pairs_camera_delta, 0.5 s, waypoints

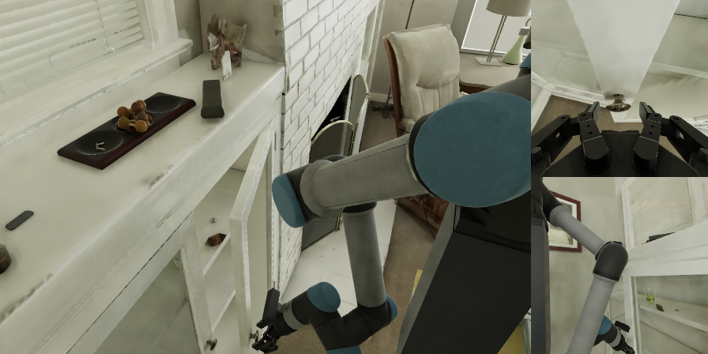R -18 463 1074, -59 58 56, 18 -59 79, 58. Camera 1101, 0 -80 -59

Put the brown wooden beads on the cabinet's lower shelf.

position x=+3 y=-107 z=-77 rotation rx=-0.4 ry=+3.2 rz=+0.1 grip=+1
